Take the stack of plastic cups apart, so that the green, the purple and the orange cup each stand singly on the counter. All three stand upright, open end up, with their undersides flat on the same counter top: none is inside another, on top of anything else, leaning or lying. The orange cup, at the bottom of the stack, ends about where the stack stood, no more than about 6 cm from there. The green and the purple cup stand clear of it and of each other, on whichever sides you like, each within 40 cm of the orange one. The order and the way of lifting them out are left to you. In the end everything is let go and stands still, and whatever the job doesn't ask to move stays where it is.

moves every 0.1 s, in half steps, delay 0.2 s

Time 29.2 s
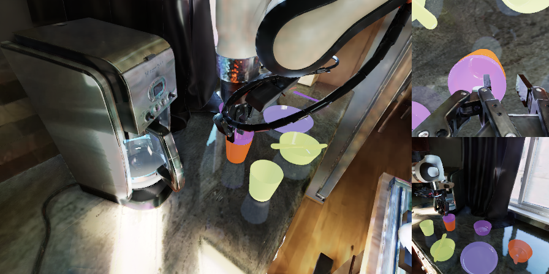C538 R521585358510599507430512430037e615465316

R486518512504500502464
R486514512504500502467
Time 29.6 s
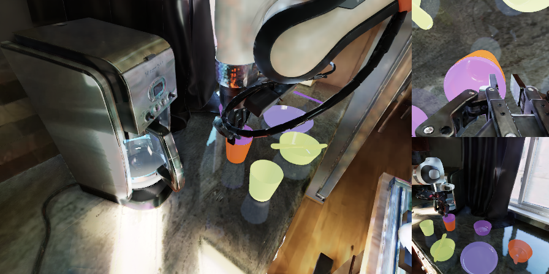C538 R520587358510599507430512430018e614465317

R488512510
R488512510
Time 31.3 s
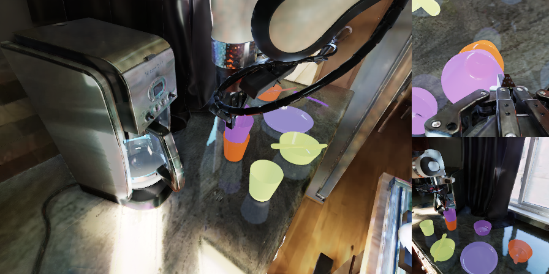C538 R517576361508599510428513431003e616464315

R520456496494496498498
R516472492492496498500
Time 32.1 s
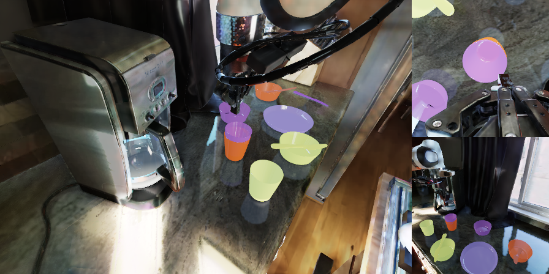C538 R519568362509599511429514431001e620463313

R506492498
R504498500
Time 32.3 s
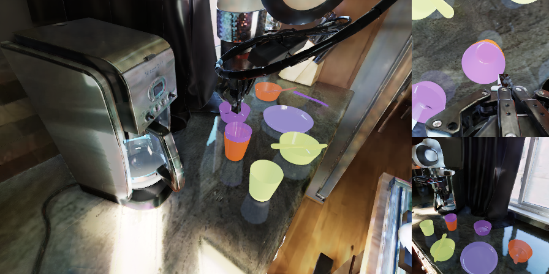C538 R519567361509599509429513430001e620463313

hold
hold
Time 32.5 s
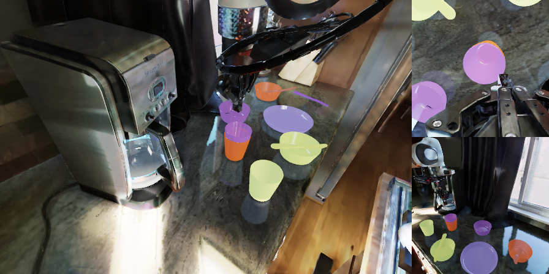C538 R520565361509599509430513430001e621463313

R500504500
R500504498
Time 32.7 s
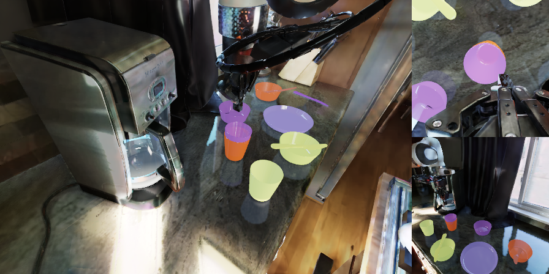C538 R520565361510599509430513430001e621463313

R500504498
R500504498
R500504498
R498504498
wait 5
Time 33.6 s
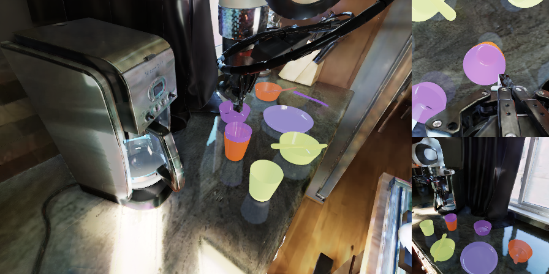C538 R520566361510599508430513430001e621463313

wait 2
R492518502500502502536
R486536504500502502536
R484558504500502502532
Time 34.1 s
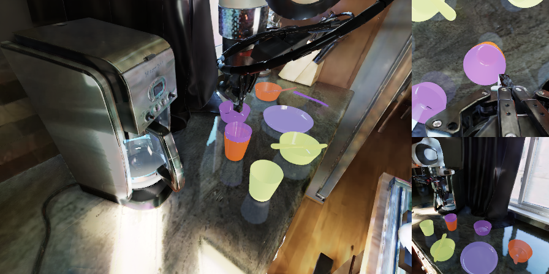C538 R520566361510599508430513430002e621463313

R484574504502502502523
R488580504502502500513
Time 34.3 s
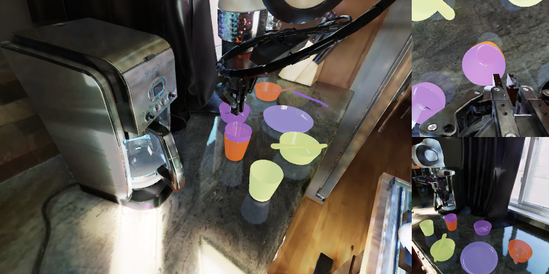C538 R520568361509599508430512430018e620463313

R492578504
R494568506
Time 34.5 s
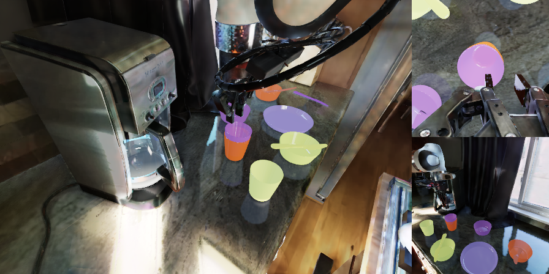C538 R519573361509599507430512430035e618464315

R496558508
R496546508
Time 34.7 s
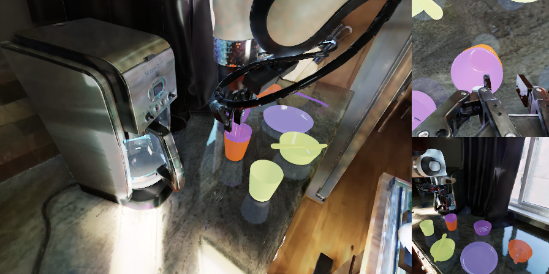C538 R518579360509599506430511430037e615465316

R498538510
R498528510
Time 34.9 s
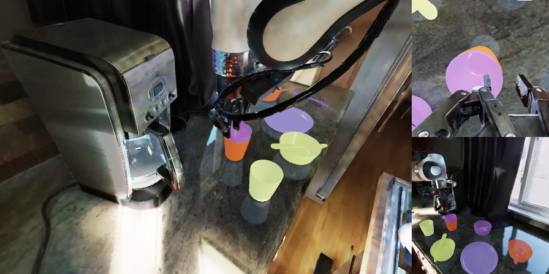C538 R518584360510599506430511430037e613466317

R498520510
R498510508506500502464
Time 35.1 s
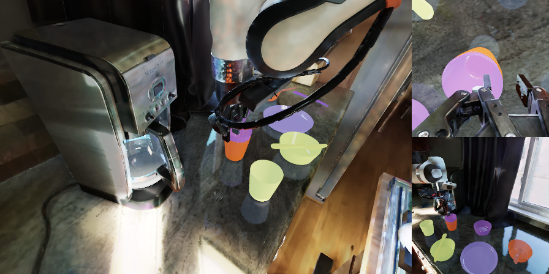C538 R518587360510599506430511430037e612466318

R498504508506500502464
R500502508506500500467
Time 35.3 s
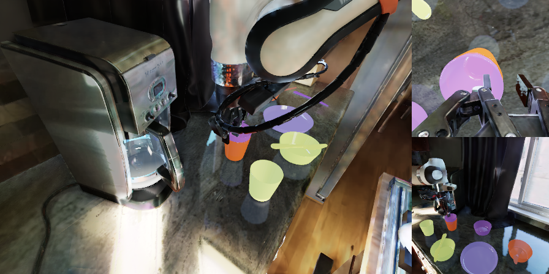C538 R518588360510599506430511430035e611466318

R500500508506500500477
R500500508506500500488
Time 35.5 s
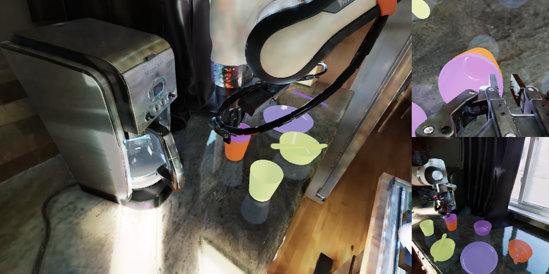C538 R518589360509599506430511430018e611467319

R500500506
hold
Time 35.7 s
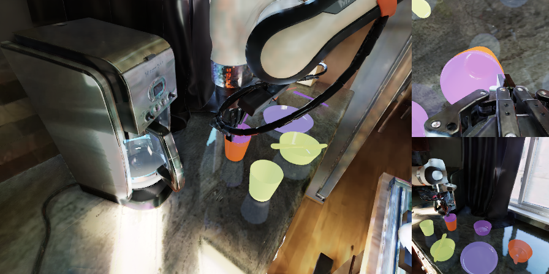C538 R518589361509599507430512430003e611467319

hold
hold
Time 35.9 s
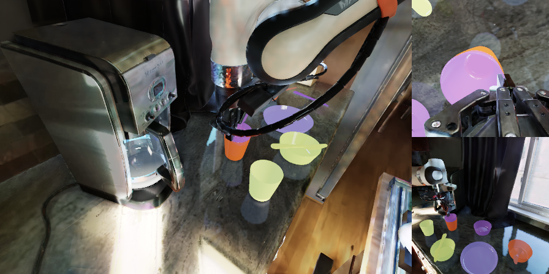C538 R518589361509599508429512430003e611467319

hold
hold
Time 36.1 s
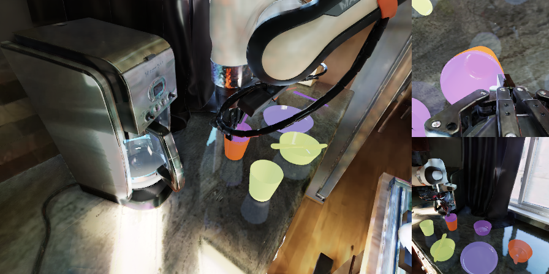C538 R518589361509599509429513430003e611466319

hold
R502490498
R502482498
R502460498
R502438498
R502408498
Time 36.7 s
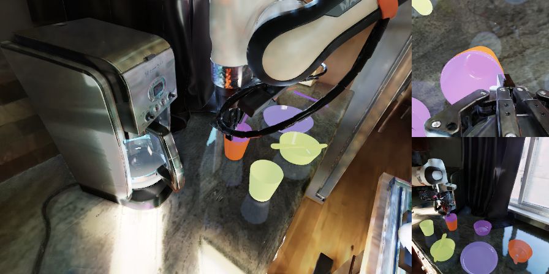C538 R518589361509599509430513430003e611466318

R504386498
R508384500
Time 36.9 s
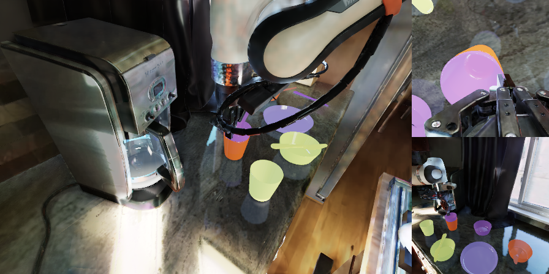C538 R517586362508599510429513430003e612466318

R510392500
R514416500494498498498
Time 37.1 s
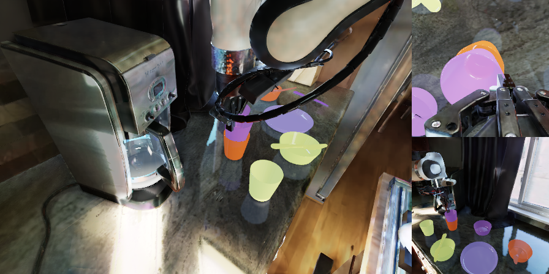C538 R517579362508599511429514431003e615465316

R514438502492496498498
R512462500490496498498
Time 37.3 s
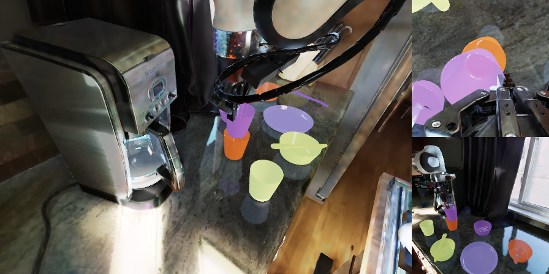C538 R518572363508599512429515432003e618464315

R510476498490496498498
R506484496490496498498
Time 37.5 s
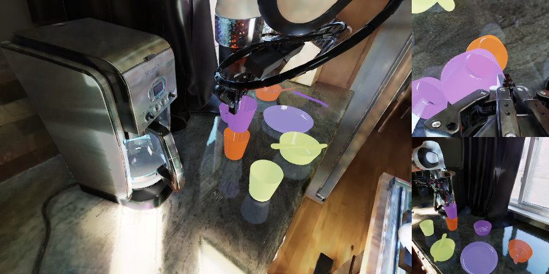C538 R518568364508599513429515432003e619463314

R504484494490496498498
R504484492492496498498
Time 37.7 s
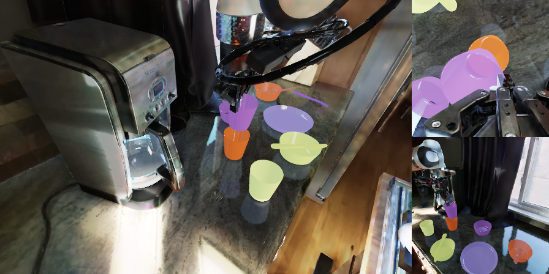C538 R519568364508599513429515432003e620463314

R504484494492498498498
R502484496494498498498
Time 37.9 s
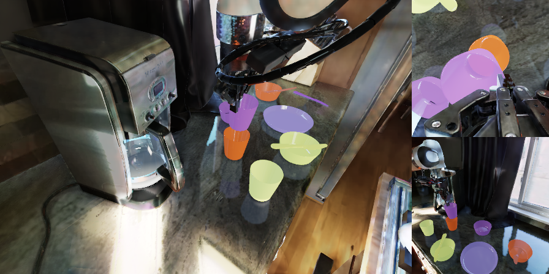C538 R519568364508599512429514431003e620463314

R502488498
R502492500
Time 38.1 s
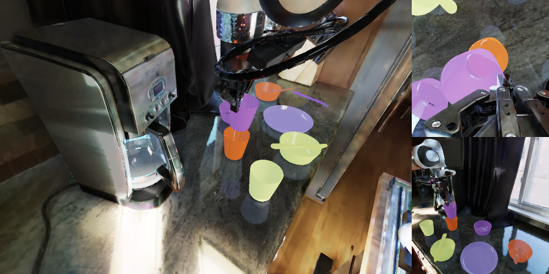C538 R519567363509599510429514431003e620463314

hold
hold
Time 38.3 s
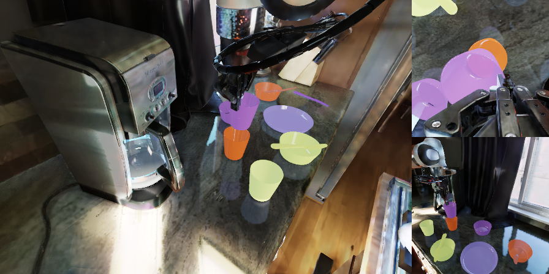C538 R519566363509599509430513430003e620463314

hold
hold
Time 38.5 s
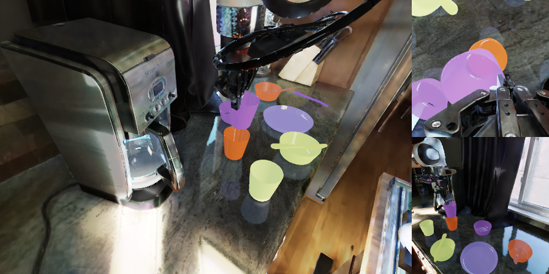C538 R519565363509599509430513430003e620463314

R516502520
R532500540
R549502563
R561504573
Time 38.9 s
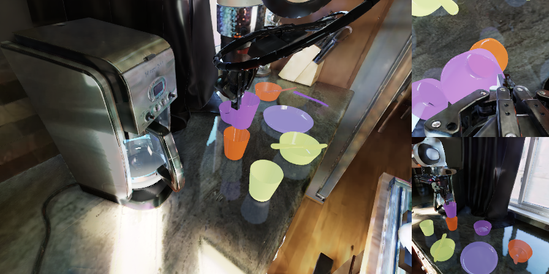C538 R520565364509599509430513430003e620463314

R561506569
R559516567
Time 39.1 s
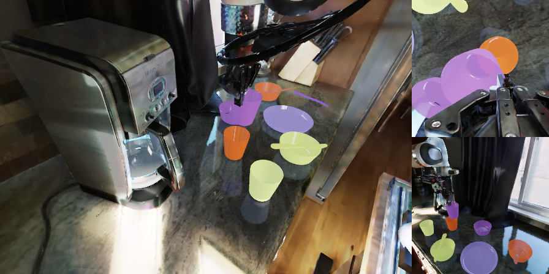C538 R523565369510599509430513430003e621463314

R555526565
R545530554
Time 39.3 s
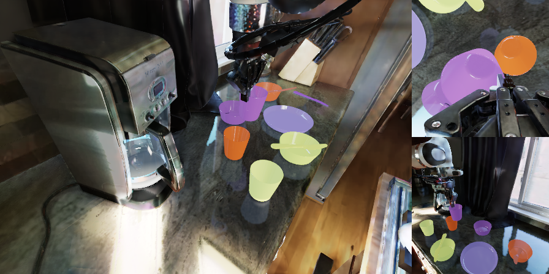C538 R528565375511599508429513431003e622463315

R540548548
R534564544
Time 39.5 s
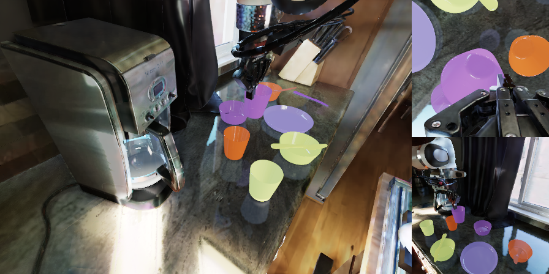C538 R532567380511599507429513431003e623463315

R522556530
R514566524
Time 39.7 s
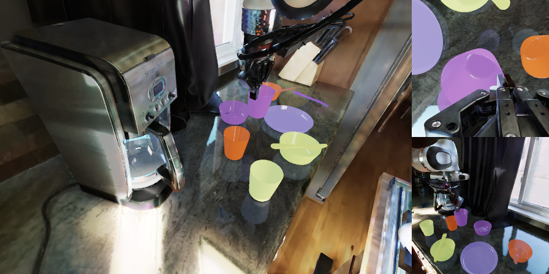C538 R535569384511599507429513431003e623463316

R506576522
R502582518
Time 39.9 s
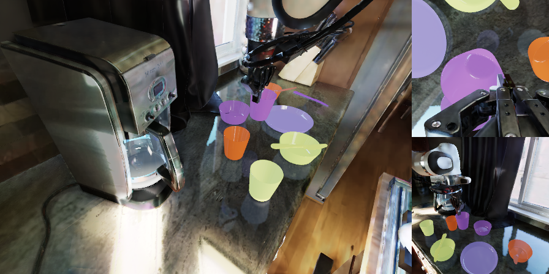C538 R538573386510599507429512431003e623463317

R500586518
R498578516
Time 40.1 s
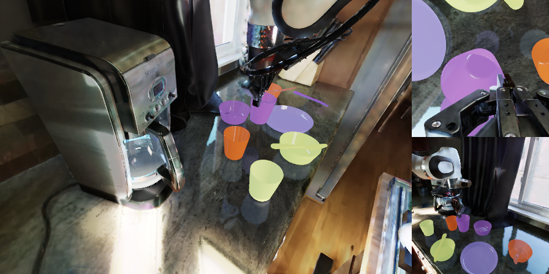C538 R539577386510599507429512431003e622463318

R496570514506496500498
R496558512506496500498
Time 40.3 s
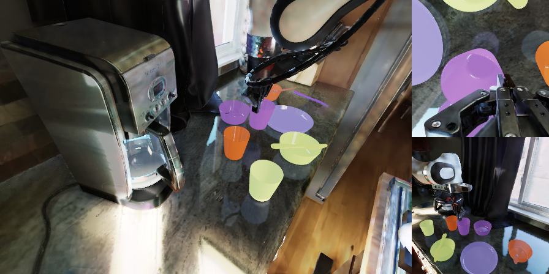C538 R539583387509599506429511431003e620464319

R496548512506498500498
R496536512506498500498
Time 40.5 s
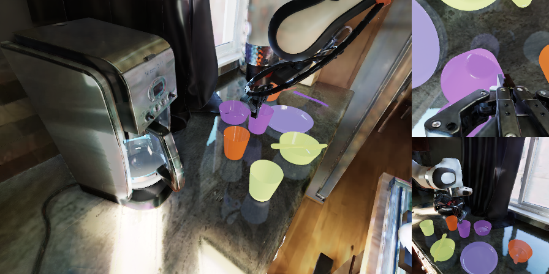C538 R539587387510599506429511430003e618465321

R496528512506498500498
R496520512506498502534
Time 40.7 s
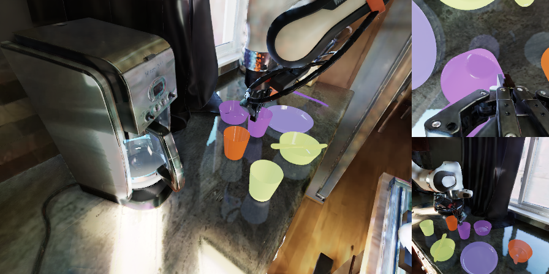C538 R539590387510599506429511430003e617465322

R498516510506498502534
R498514510506498500530
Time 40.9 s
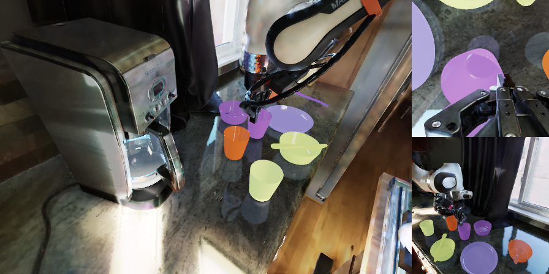C538 R539592387510599506429511430004e617465322

R498514508506498500520
R498512508506498500511
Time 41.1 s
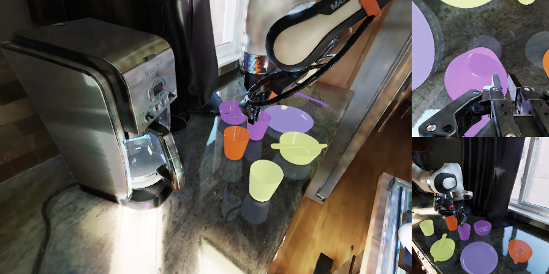C538 R539592387509599506429511430020e616466322

R498512508506498500500
R498512506
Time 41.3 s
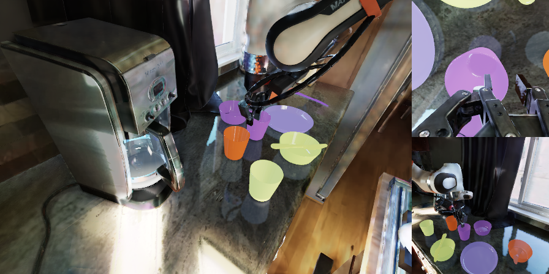C538 R539592387509599506429511430035e616466322

R498510504
R498506502
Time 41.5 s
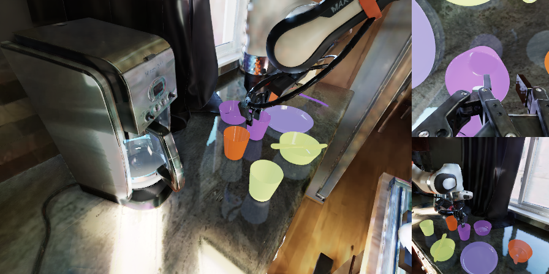C538 R539592388509599507430512429036e616466323

hold
hold
